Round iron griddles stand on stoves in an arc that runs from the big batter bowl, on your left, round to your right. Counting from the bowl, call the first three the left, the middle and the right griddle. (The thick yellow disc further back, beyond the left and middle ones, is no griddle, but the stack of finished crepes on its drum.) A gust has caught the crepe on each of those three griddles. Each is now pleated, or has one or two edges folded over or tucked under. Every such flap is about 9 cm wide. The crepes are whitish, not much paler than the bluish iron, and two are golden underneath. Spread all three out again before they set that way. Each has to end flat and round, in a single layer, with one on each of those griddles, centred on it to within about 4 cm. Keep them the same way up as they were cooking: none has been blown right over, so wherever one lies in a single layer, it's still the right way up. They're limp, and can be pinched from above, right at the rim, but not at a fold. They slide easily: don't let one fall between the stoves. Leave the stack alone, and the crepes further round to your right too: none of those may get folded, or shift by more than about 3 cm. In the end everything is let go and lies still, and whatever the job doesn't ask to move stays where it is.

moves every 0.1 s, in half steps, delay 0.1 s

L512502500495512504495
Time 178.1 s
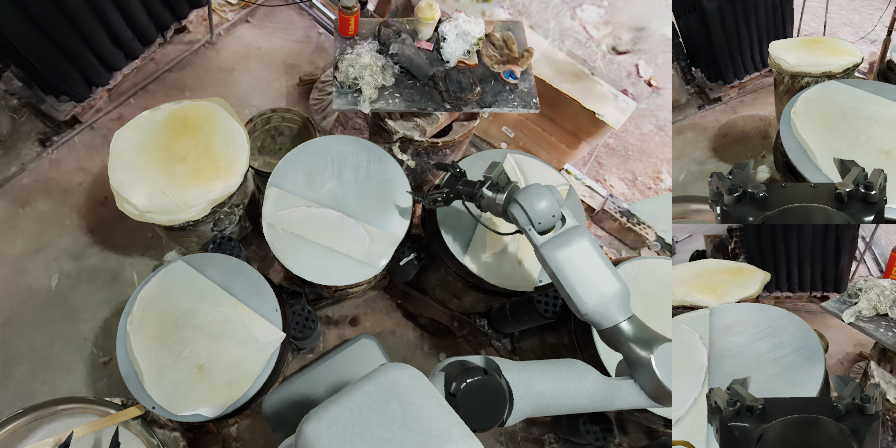C570 R549747370435559548561503579088e641707253 L380745233488555582599502513088e452711109

L522506502490524508495
L533510504485536512489e457440501
L541514502483544513492e448434503
L545520500478546512487
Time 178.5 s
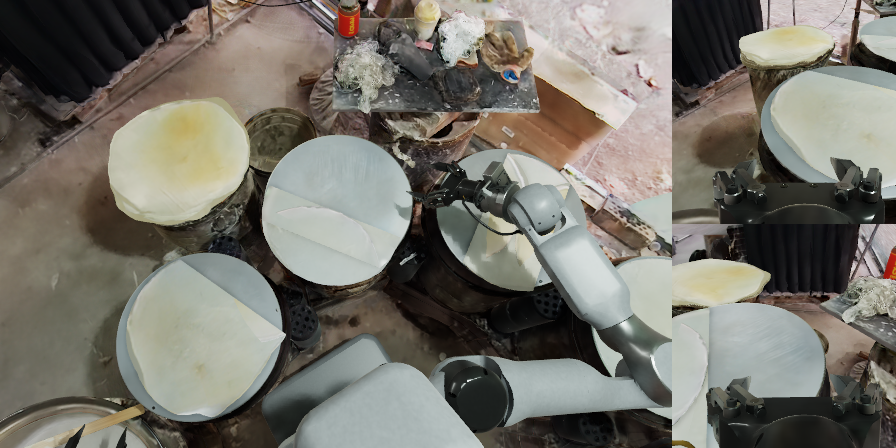C570 R549747370435559548561503579088e641707253 L388747234503562578599509488078e446705110

L544518501479546515491
L549518504481546516487
L552520504482546514491
L558522505482548514487
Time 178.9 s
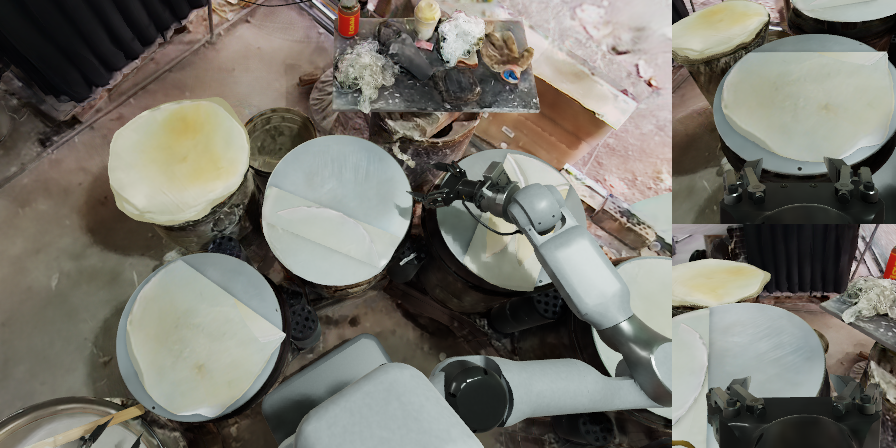C570 R549747370435559548561503579088e641707253 L397751233518572567590515460066e436698113

L558522505482548514491
L560522506482548514487
L560524506482548514491
L562524506480550513487
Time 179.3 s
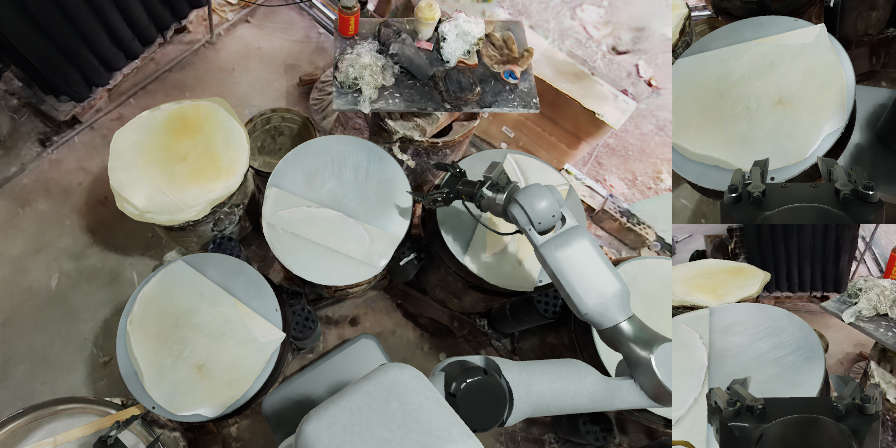C570 R549747370435559548561503579088e641707253 L408756233529583548570516430052e425695118

L562524506480550513491
L564526507482548514494
L567530506483548516500
L562528506484542514500
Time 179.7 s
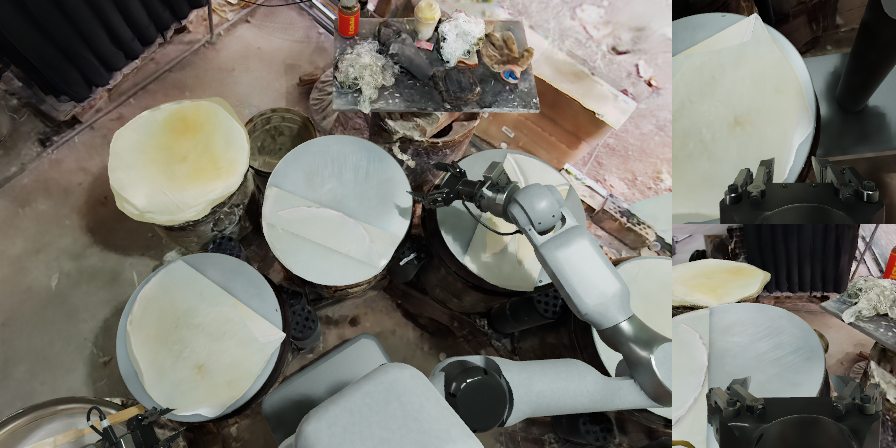C570 R549747370435559548561503579088e641707253 L422763233533592522537509408041e409694129

L556526504485538509500
L546522502489530507500
L537518502491524506500
L522510499495512504500
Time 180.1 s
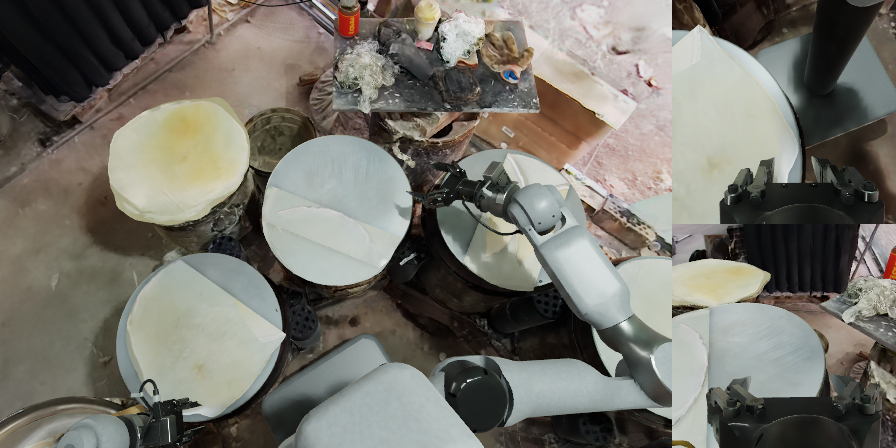C570 R549747370435559548561503579088e641707253 L431767234530595508516503401041e399694139

L509504501
hold
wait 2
L498504499
L498508499
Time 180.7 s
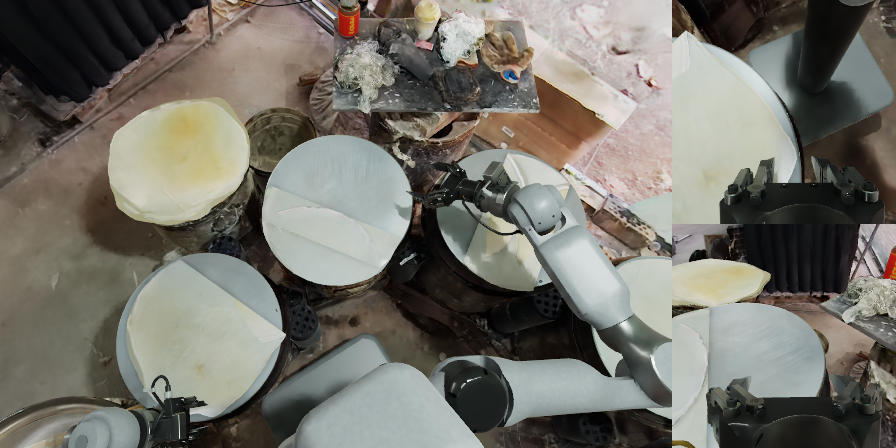C570 R549747370435559548561503579088e641707253 L432768234530595506514502401041e397695142

L501510498
L501506498
L499506497
L498508499
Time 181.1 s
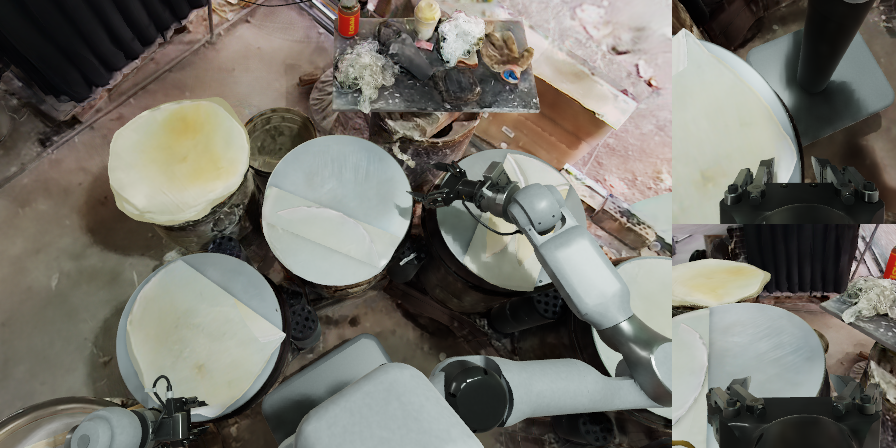C570 R549747370435559548561503579088e641707253 L432770234530595506514502401041e397694142

L499510497
L499508497
L499508497
L498508499
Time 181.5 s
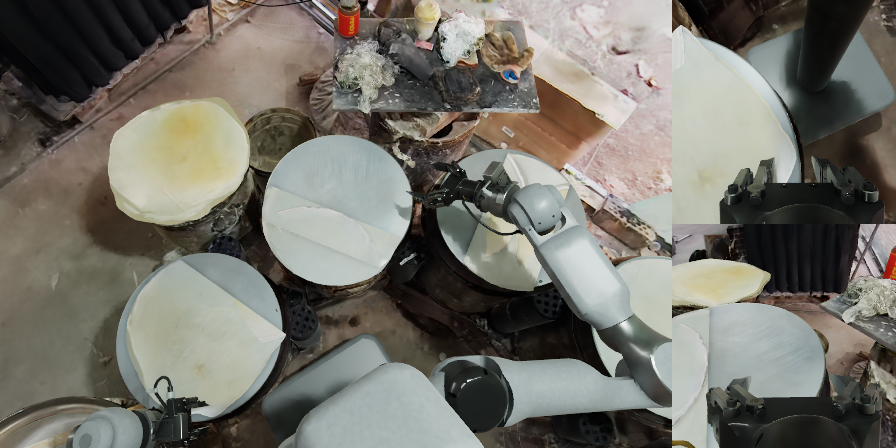C570 R549747370435559548561503579088e641707253 L432771233530595506514502401041e397694142

L499508497
L499506497
L499508497
L498508499499502502500e498508503
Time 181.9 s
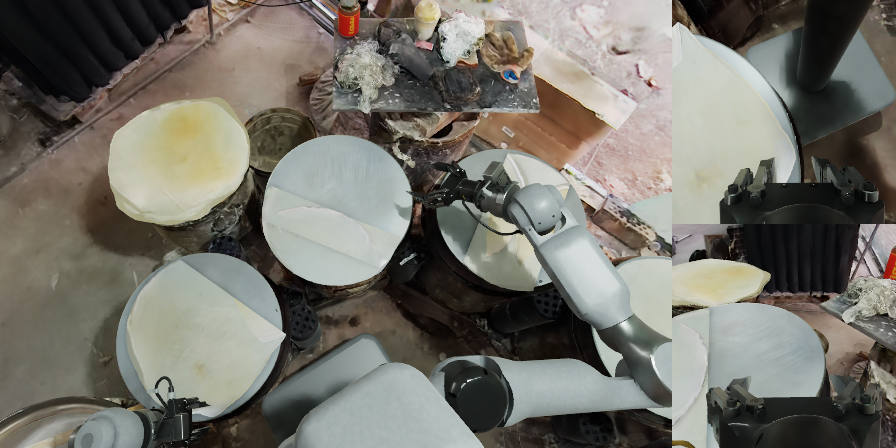C570 R549747370435559548561503579088e641707253 L432772233530595506514502401041e397694141

L499510497e498508503
L500504500
L500506500
L499508502
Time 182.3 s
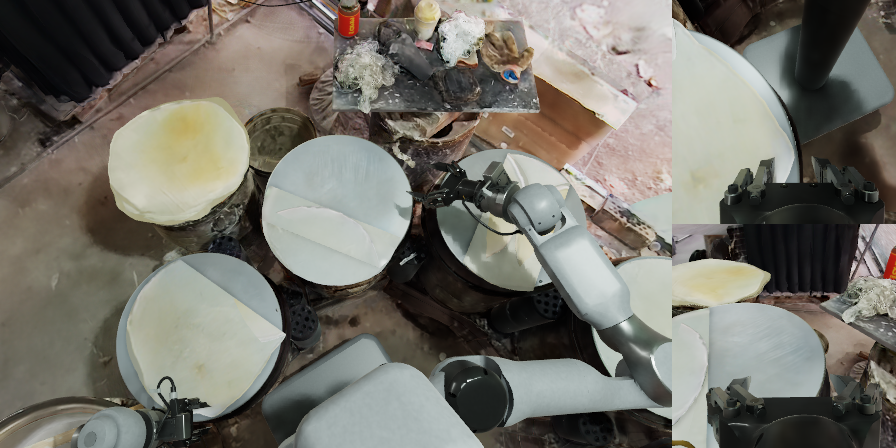C570 R549747370435559548561503579088e641707253 L432774233529596505514502401041e397695142

L500510500
L500500500
hold
L500494500
L501494498
